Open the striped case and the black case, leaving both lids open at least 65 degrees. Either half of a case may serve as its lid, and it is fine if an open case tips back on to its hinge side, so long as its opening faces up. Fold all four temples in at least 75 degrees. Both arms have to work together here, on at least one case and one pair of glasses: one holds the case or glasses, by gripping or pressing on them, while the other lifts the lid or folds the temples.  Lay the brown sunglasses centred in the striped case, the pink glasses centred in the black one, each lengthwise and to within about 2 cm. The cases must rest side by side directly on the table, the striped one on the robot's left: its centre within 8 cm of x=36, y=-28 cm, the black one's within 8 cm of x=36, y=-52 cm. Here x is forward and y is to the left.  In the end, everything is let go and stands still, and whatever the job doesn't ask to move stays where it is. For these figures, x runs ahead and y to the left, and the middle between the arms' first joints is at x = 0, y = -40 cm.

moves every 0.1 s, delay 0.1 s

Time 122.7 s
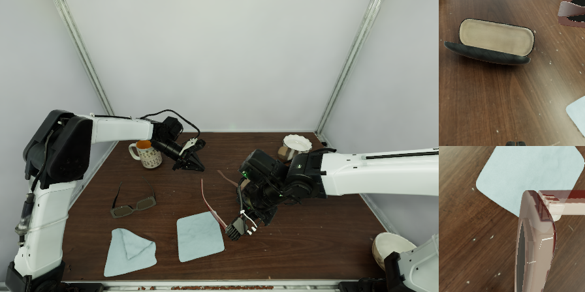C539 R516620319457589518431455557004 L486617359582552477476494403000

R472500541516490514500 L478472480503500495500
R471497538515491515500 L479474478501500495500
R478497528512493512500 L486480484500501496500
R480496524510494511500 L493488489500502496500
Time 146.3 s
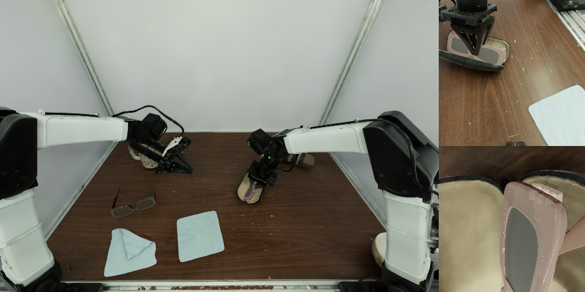C539 R534637355478597510586524454015 L477607347584551479479494402000

R501460504502500502500 L467487478503503496500
R500459509507495501540 L465487476502503496500
R501462513512490499540 L464489473501503496500
R502468513513489498540 L469489474501503496500
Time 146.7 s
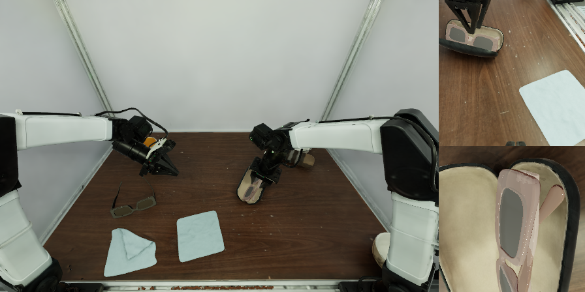C539 R536631353480598508587522455041 L466606343583552480480496402000

R505469515515487497519 L466488474501503495500
R507472516515485496512 L465488472502503495500
R506475515514486496500 L469489473501503495500
R510478515515484494500 L480489478500502495500
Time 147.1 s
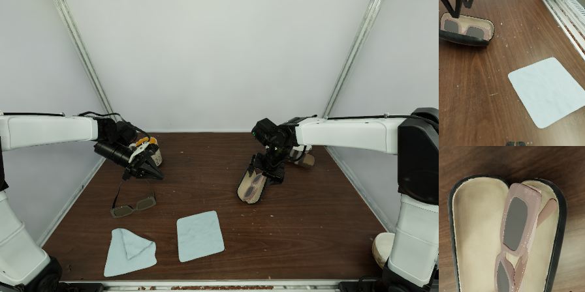C539 R539626355483597515592521468071 L455606339583552481479497402000

R514481516515482492500 L494489483501503495500
R519484518516480490500 L500490487500503496500
R520484521517479490500 L501491489500502496500
R521485523518479489500 L501491490500501496500
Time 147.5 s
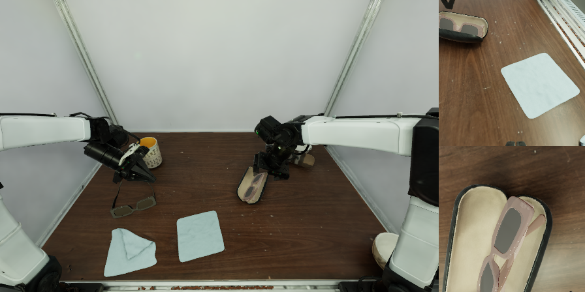C539 R544623356489597522598514486071 L451605337583551480477498403000

R519484524519478489500 L502491492500500496500
R518484526519478488500 L502491493500500496500
R517484527519478488500 L502493495
R517485528519479487500 L501496498
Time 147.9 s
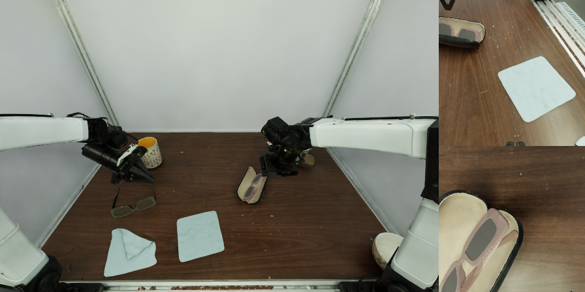C539 R551623358496595530600502508071 L452604335584549479477499403000

R518485528518479486500
R518484528518479486500
R518483529518479485500
R518483528518480485500
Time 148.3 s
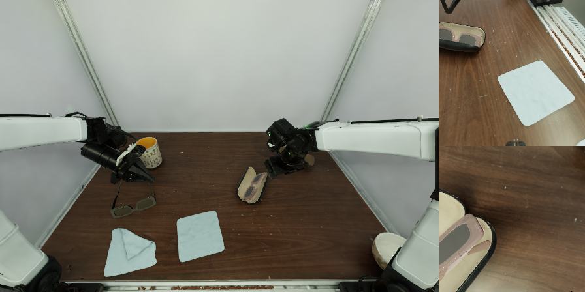C539 R558624361503592539595486527071 L452603334585548479477499403000

R517483529518480484500
R517483529517480483500
R517482529517481483500
R518481529516482482500
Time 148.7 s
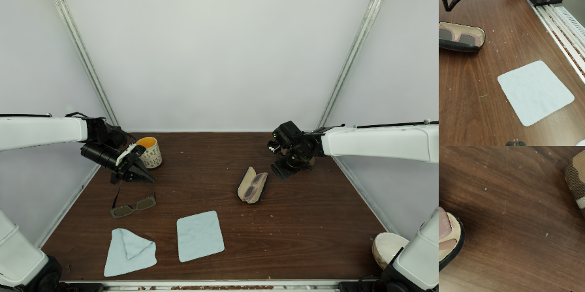C539 R564624364509587548584467544071 L452603334585548479477499403000

R518480529516482482500
R518479530516482481500
R518480529516483481500
R511480526514488487500
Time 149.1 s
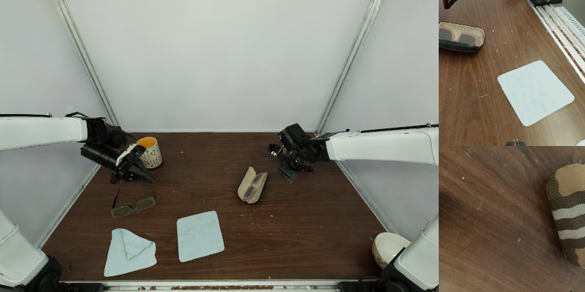C539 R571624368516582555567450555071 L452603334585548479477499403000

R510479525513489488500
R509477525513490489500
R510478523512491489500
R507480521511493492500
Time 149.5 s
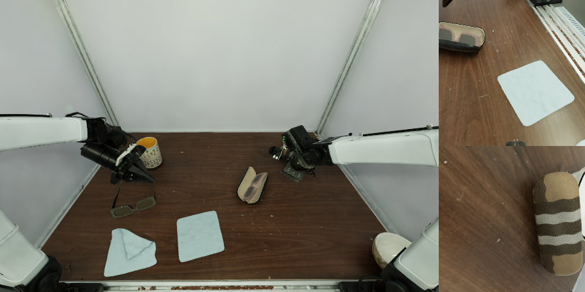C539 R575624370520577561551439560071 L452603334585548479477499403000

R505479520511494493500
R505480519510495494500
R507480519510495493500
R508479519510495493500
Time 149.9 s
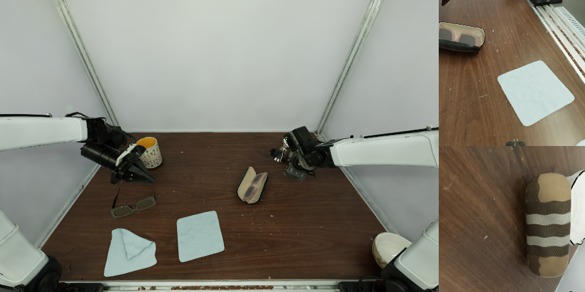C539 R578624372523573564541433562071 L452603334585548479477499403000

R507480519511495493500
R504480517510497496500
R501480516510499499500
R499479516509500501500
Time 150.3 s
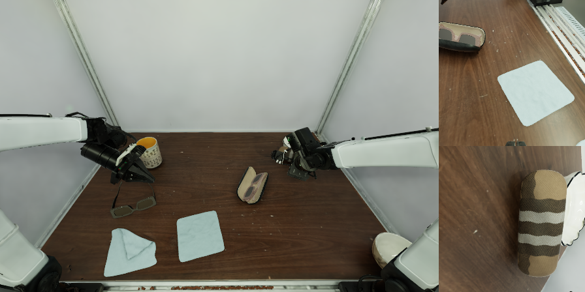C539 R580623373525571566532429563071 L452603334585548479477499403000

R499480515509501502500
R499481514509501503500
R499481514509501503500
R499483513508501503500
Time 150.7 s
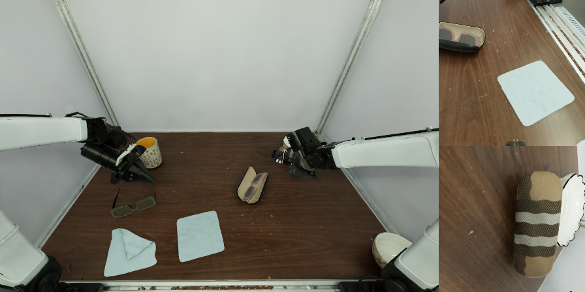C539 R580622374525569568531428562071 L452603334585548479477499403000

R499487510506501502500
R498492506503500501500
R498495504
R498496503
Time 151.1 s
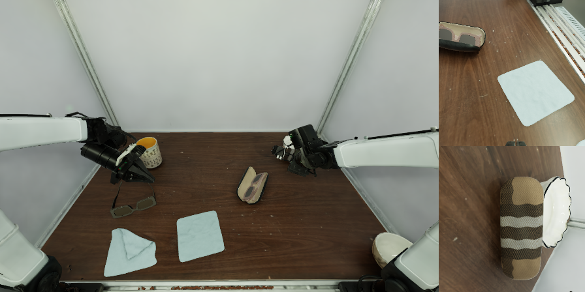C539 R580619376524566571533425558071 L452603334585548479477499403000

R498496503
R498497502
hold
hold
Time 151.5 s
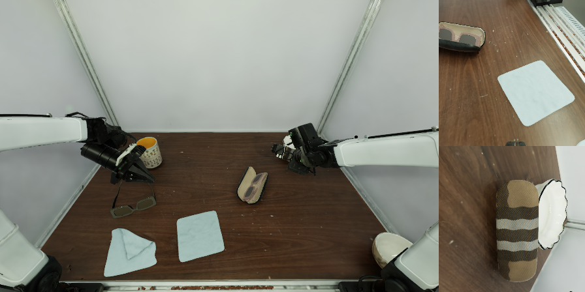C539 R580618377524565572533425557071 L452603334585548479477499403000

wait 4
R500502499
R500502499
hold
R506510510
R512519521500501500500
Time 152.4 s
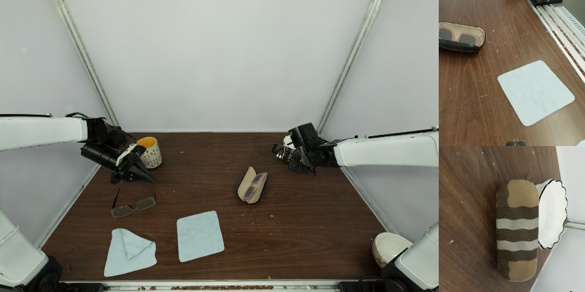C539 R580618377524565572533425557071 L452603334585548479477499403000

R514522525
R511528528499500501500
R506525527
R503520528501498503500
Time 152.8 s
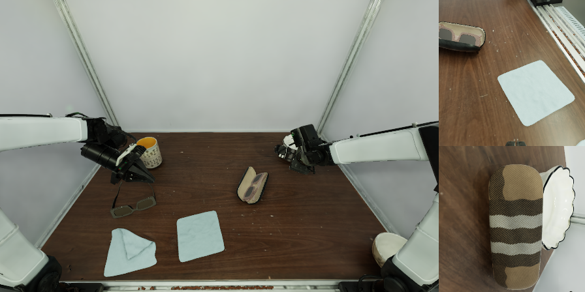C539 R586624383528566569534426558071 L452603334585548479477499403000

R502517524502498503500
R500517519502498503500
R498515516501498502500
R498514515501498502500
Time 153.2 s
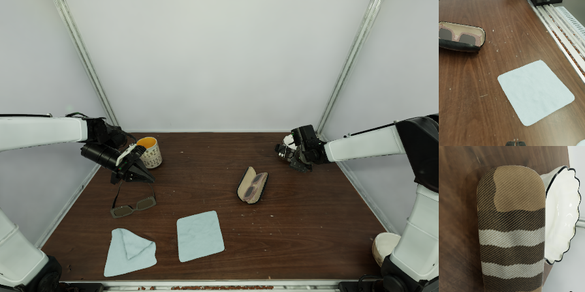C539 R588629389528566570535426557071 L452603334585548479477499403000

R497511512
R498510510
R498511509
R499512510
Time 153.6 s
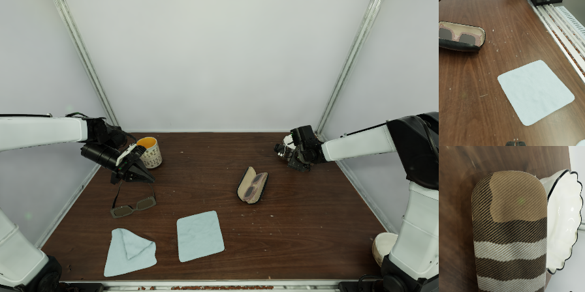C539 R588630391528566570535425557071 L452603334585548479477499403000

R499514511
R499514509
R498511507
R497509505
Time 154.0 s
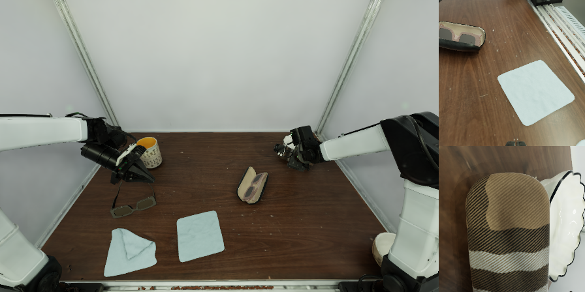C539 R589632393528566570535425557071 L452603334585548479477499403000

R497507504
R497507504
R497508504
R498507503
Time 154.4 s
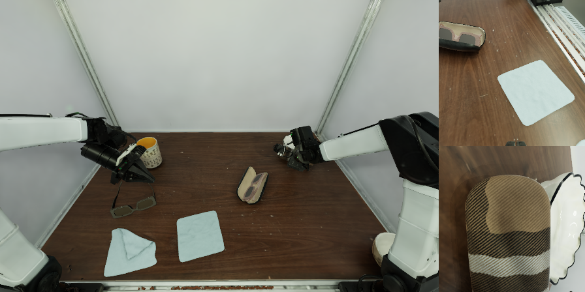C539 R589632394527566570535425557071 L452603334585548479477499403000

R498505502
hold
hold
hold
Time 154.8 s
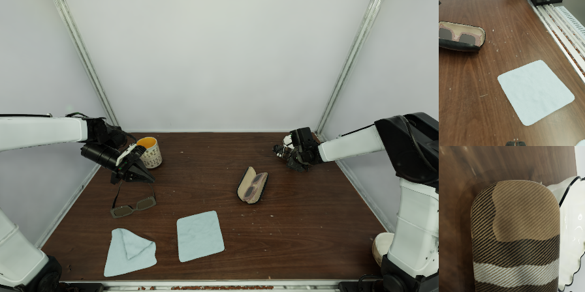C539 R588634395525566571535426557071 L452603334585548479477499403000

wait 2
R501502501
R502504503
R503506505
R503507506
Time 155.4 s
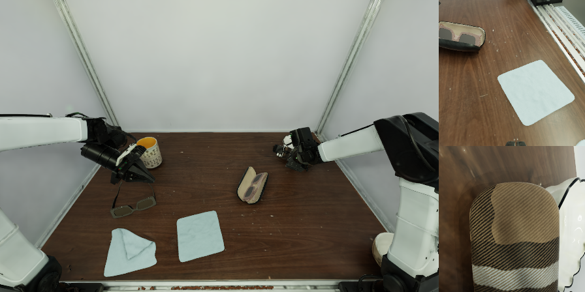C539 R588634395525566571535426557071 L452603334585548479477499403000

R502505505
R501502503
R500499502500500500494
R500499501500500500494
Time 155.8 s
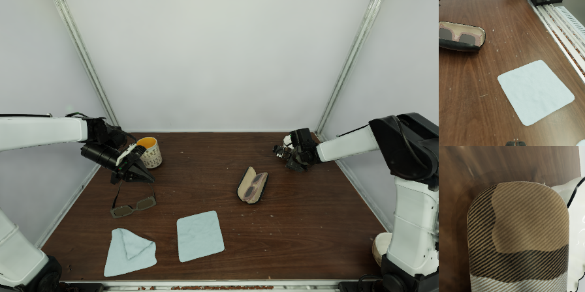C539 R589636396525566570535426557071 L452603334585548479477499403000

R500499500500500500489
R501500499500500500489
R501500499500500500489
R501500499500500500489
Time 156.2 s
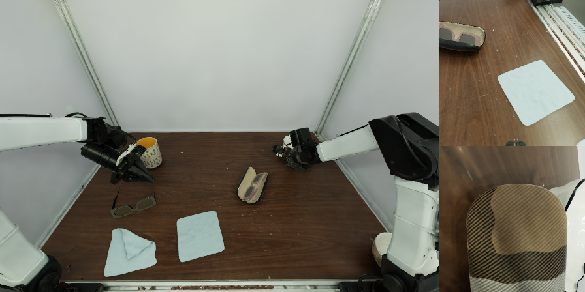C539 R589636397525566570535426557063 L452603334585548479477499403000

R501500499500500500494
R501500499500500500494
R501500499500500500494
R501500499500500500504
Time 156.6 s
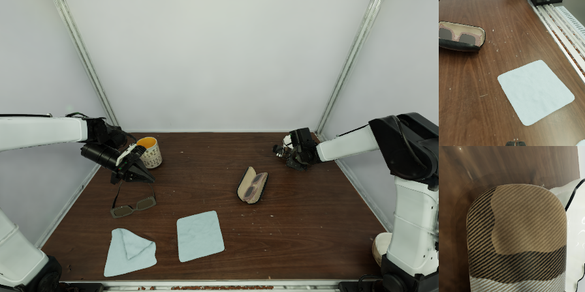C539 R589636397525566571535426557063 L452603334585548479477499403000

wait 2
R501487499
R501474499
R496460498501502506500
R491446498502503513500
R488446501504504515500
R479447500505505519500
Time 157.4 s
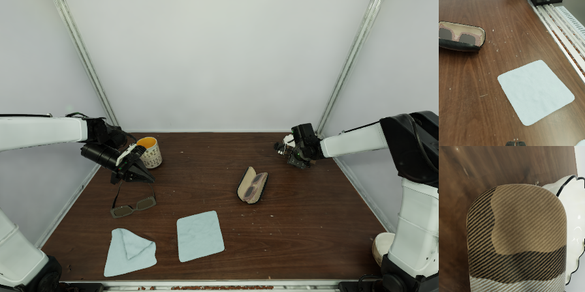C539 R589630396523569569538428558063 L452603334585548479477499403000

R472456495503506521500
R472468492500505519500
R465468489500505521500
R456466488501505523500
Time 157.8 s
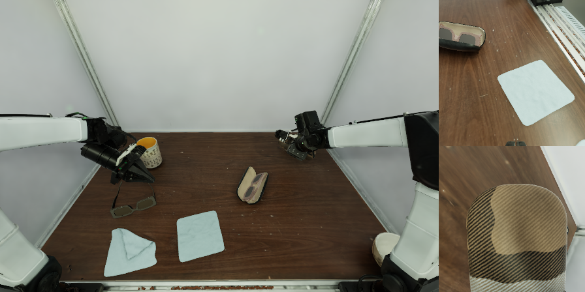C539 R585620396516570569553434554063 L452603334585548479477499403000

R458468489502505520500
R455467490502505522500
R454468489501506523500
R460471490501506520500
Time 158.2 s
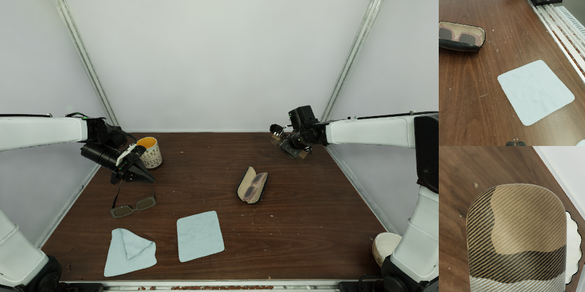C539 R574616393507573568565445552063 L452603334585548479477499403000

R456471489501506522500
R453471488500507523500
R459473489500506521500
R455472489500507522500
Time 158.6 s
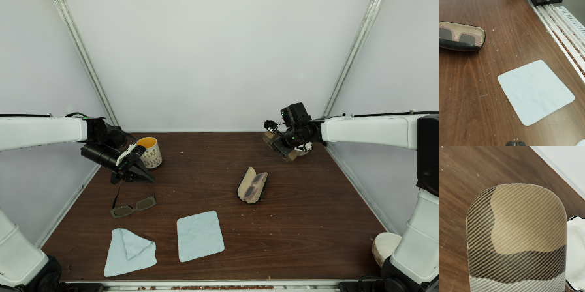C539 R563613390498574567576458549063 L452603334585548479477499403000

R453475487499507523500
R458476488499507520500
R454477488498506521500
R452480488497507522500
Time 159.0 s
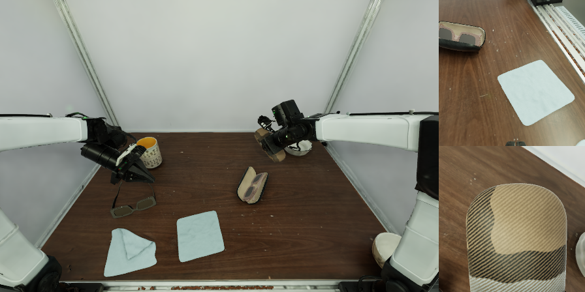C539 R551610387489574566585472545063 L452603334585548479477499403000

R459483489497506520500
R455487488495506521500
R452492487493507521500
R457493489494506519500
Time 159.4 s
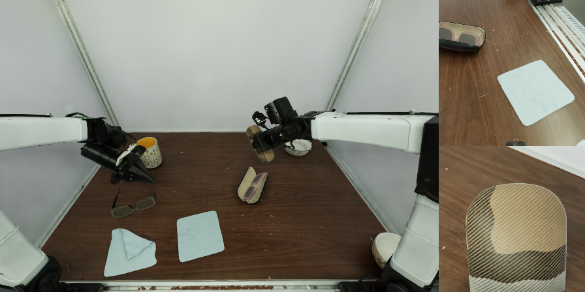C539 R541606385479573565591489541063 L452603334585548479477499403000

R452495488493506519500
R451496486492506520500
R456495490493506518500
R453495488492506519500
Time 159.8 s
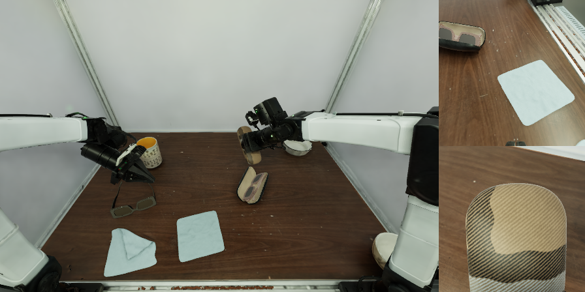C539 R529606382471573562593506536063 L452603334585548479477499403000

R451495487491506521500
R456494489492505519500
R452495488492505520500
R449493488491506521500
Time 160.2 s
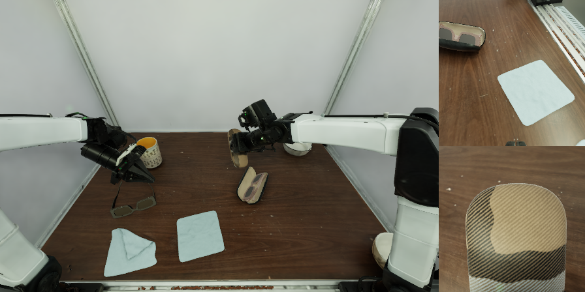C539 R518607378464573558593523530063 L452603334585548479477499403000

R453491491493505519500
R449491490492505520500
R447492488491505521500
R453492490492505519500
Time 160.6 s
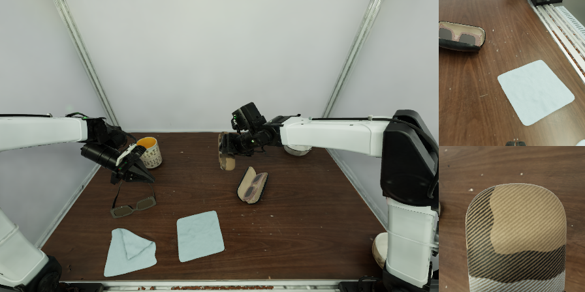C539 R507608376456572554590538522063 L452603334585548479477499403000

R450494488491505519500
R448494486490505520500
R452492489491504518500
R451493488491504519500 L496499514500497501500
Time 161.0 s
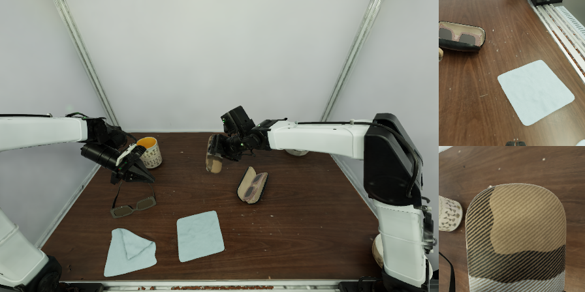C539 R496610373449570550584552512063 L452603334585548479477499403000

R450494487490504519500 L493498529500494502500
R453493488490504518500 L491497537500493502500
R450494486489503519500 L490494544501492502500
R451494485489503518500 L490493541501492502500
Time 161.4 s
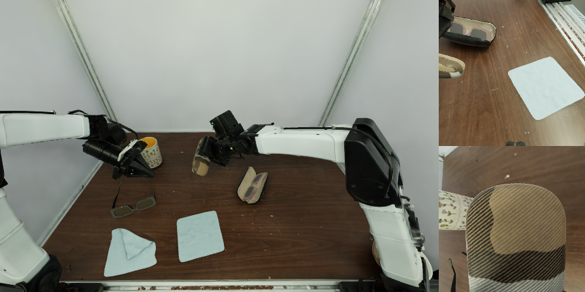C539 R485612371442567546577564503063 L450603342586549483481499402000

R453493486489503518500 L491493539500492502500
R462492488492502514500 L493494527499494502500
R467492489493501513500 L495495523499494501500
R470491490494501512500 L495495520499495501500
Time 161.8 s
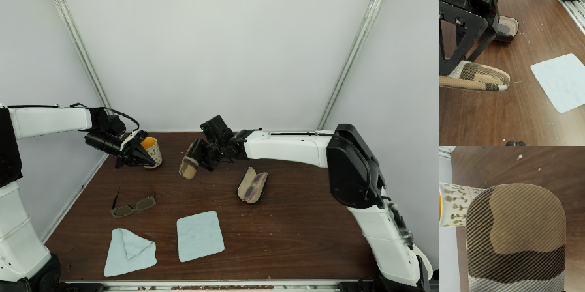C539 R476614368436565542569572493063 L447603352586550489487499401000

R470490491495500511500 L495495521500495501500
R471491490496500510500 L495495521501495501500
R473491489496499509500 L496495518501496501500
R475491489497499509500 L497495516501496501500
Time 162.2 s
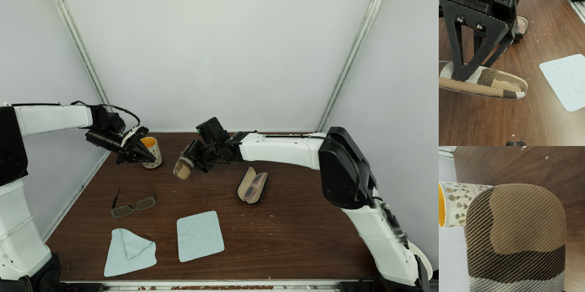C539 R471615368434563540564576487063 L446602356586550491491498400000

R477490490497499508500 L497494516501497501500
R477490491498499508500 L497495515501497501500
R477490491498499508500 L497495516501497501500
R479490491498498507500 L497496513501497501500
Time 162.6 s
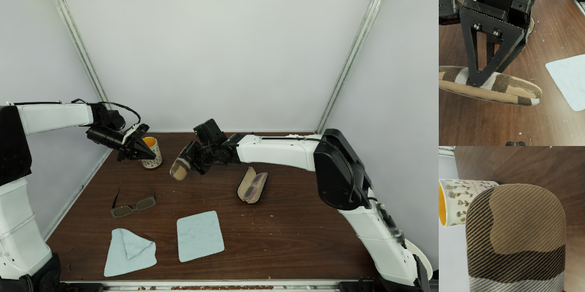C539 R468615367432562539561577484063 L446602360586551493493498400000

R481490490499498506500 L498496510
R484490491500498505500 L498496507
R485489491501498505500 L498495506
R485489491501498505500 L499495506
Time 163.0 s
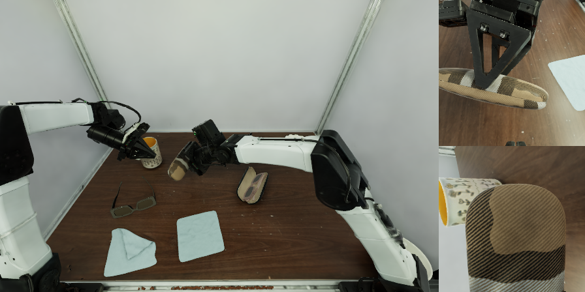C539 R467615367431561538560578482063 L445602361586551494494497400000

R486489492501498504500 L499495506
R487491493501498504500 L499496505
R491493496501498503500 L499498504
R496497499 L499499502
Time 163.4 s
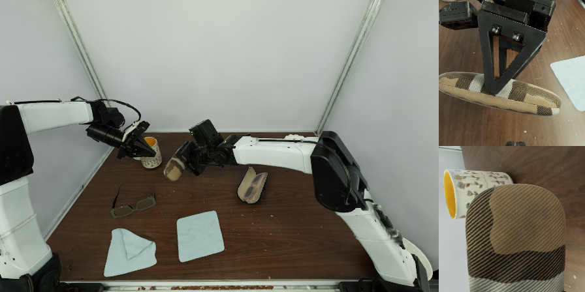C539 R464613365428559537557580484063 L445601362586551495495498400000

hold
R502501502
R502501502
R502500502
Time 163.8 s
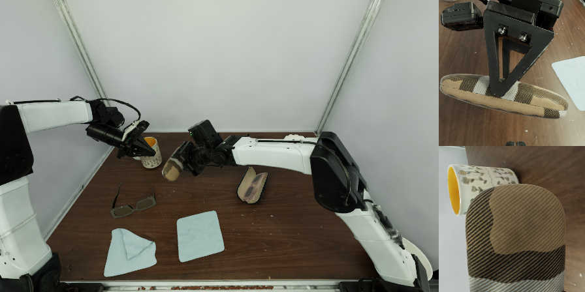C539 R463613364427558537557581485063 L445601362586551495496498400000

R502500502
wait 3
L508505500
L516509500
L523513500
L527517496
L526519493
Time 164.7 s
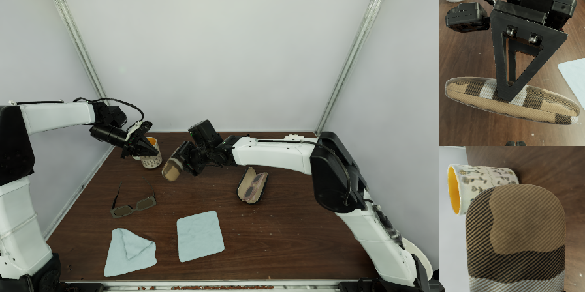C539 R463613364427558537557581485063 L448603364586551497496500400000

L521519493
L517518494
L516516494
L510511495
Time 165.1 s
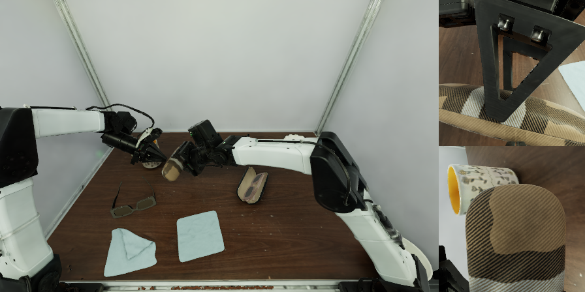C539 R463613364427558537557581485063 L454609363586552495496497400000

L505508495
R498497500 L500509496
R499497501 L498512495
R499497500 L496516495
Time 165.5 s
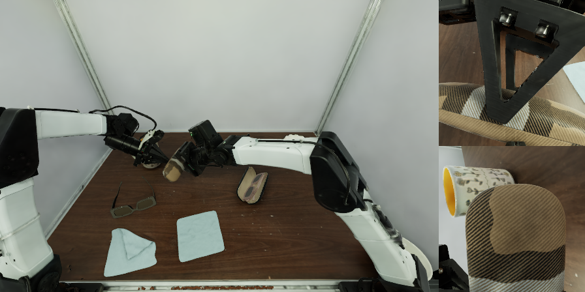C539 R464614365428559537558580484063 L455610363586551497497498400000

R499497501 L495520494
R499497500 L495524494
R499497500 L496527493
R499497500 L499527492
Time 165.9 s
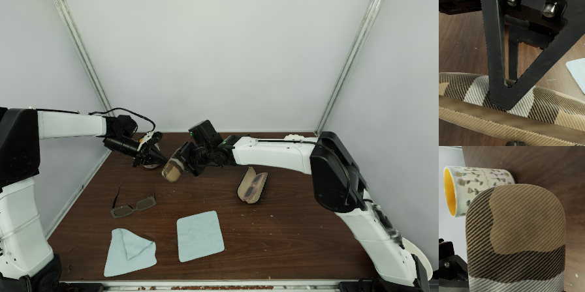C539 R463614365428559537558580484063 L452613364586552498499498400000

R499498501 L501526492
R499498501 L504526490499503500500
R499498500 L506526489499503500500
R498498499 L499526490499504500500
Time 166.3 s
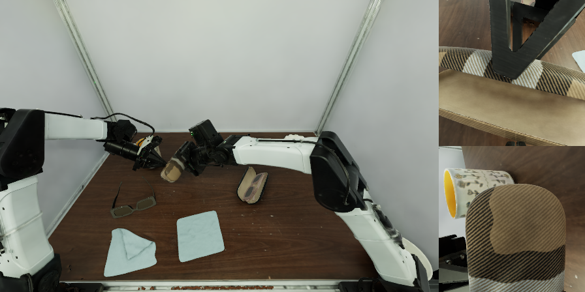C539 R464614365428559537558580484063 L451618365585552499500499400000

R498498499 L493525491499504499500
R498498499 L482518494498504498500
L475510496499504498500
R503506497498500497500 L478501498500503498500
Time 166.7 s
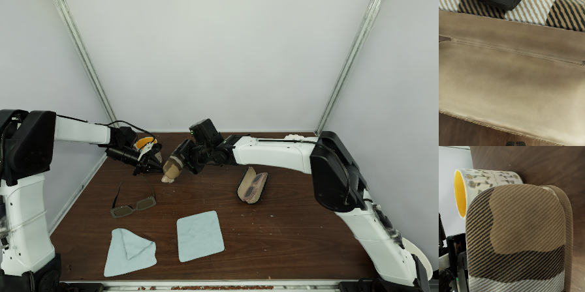C539 R462611366426555538554583486063 L447626366584553498498498400000

R504508496497501496500 L476480500501503497500
R504508496497501496500 L476464499500504497500
R504508496497501496500 L483468496499504497500
R504507498498501497500 L490479492498503497500
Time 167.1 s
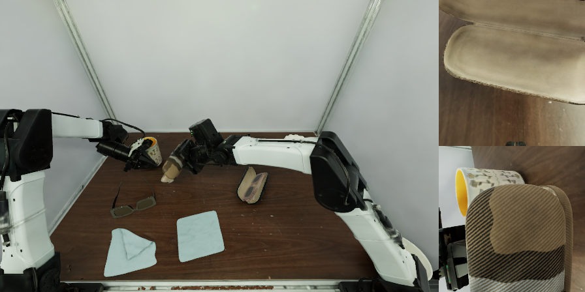C539 R462612365426556538555582486063 L438621370584554499498501400000

R503504500 L499495484495503497500
R502502501 L504498485495503497500
R502501501 L505499488497503497500
L506499490497502497500
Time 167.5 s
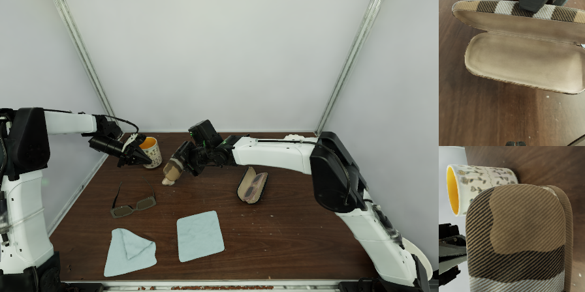C539 R463613364427558536557581484063 L435618369585553498498500400000

R501499502 L505499492498502498500
L505499494498501498500
L504500495
L504500496
